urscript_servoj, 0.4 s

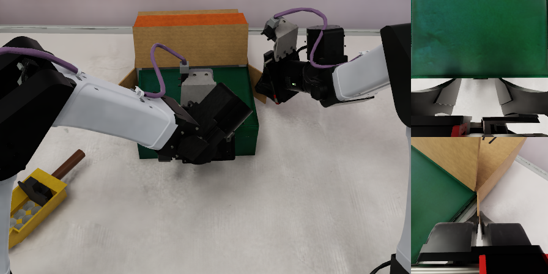R joints 12 117 64 24 -29 -15, 488 -120 56, 65 63 -42, 70 -71 0, 3. L joints -56 110 65 -11 -41 -45, 328 13 44, 78 5 -62, 6 -100 1, 82. Camera -246 -5 699, 67 0 -74, 1 -100 1
servoj([0.2127, 2.0416, 1.1139, 0.4170, -0.4983, -0.2650]) # right
rq_move(247) # right
servoj([-0.9793, 1.9236, 1.1409, -0.1942, -0.7184, -0.7778]) # left
rq_move(2) # left

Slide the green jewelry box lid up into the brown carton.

servoj([0.2002, 2.0368, 1.1051, 0.4023, -0.5544, -0.3020]) # right
rq_move(255) # right
servoj([-0.9494, 1.9463, 1.1818, -0.1798, -0.6956, -0.7335]) # left
rq_move(1) # left
